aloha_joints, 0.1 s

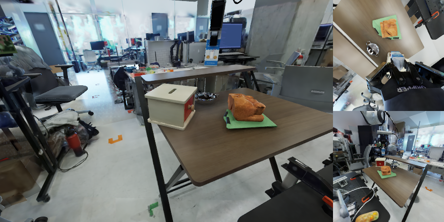R joints -8 24 24 -99 -11 122 -35, 640 152 266, -1 2 -100, -82 58 1, 37. Camera 244 441 268, 85 -27 -45, -32 -95 -4
[-0.136, 0.427, 0.419, -1.723, -0.186, 2.121, -0.611, 0.41]

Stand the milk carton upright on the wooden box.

[-0.052, 0.512, 0.397, -1.610, -0.229, 2.089, -0.485, 0.01]
